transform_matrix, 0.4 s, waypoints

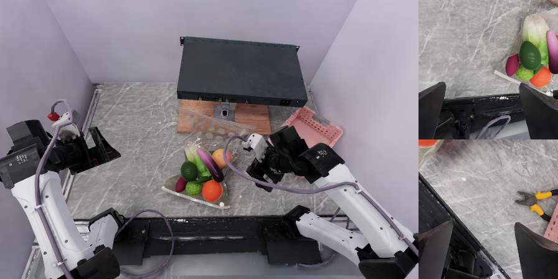R 151 -191 176, 29 39 -88, 82 -57 2, 75. L 175 304 260, 64 -27 -72, 11 -90 43, 88. Camera -122 9 855, 52 -3 -86, -2 -100 2
right matrix: 0.493 0.821 0.287 0.151 0.724 -0.570 0.388 -0.191 0.483 0.017 -0.876 0.176; gripper: 0.075
left matrix: 0.761 0.106 0.640 0.175 0.352 -0.897 -0.269 0.304 0.545 0.430 -0.720 0.260; gripper: 0.088

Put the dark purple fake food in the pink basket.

right matrix: 0.514 0.686 0.516 0.164 0.612 -0.714 0.340 -0.096 0.601 0.141 -0.786 0.148; gripper: 0.061
left matrix: 0.762 0.108 0.639 0.175 0.352 -0.897 -0.268 0.304 0.544 0.429 -0.721 0.260
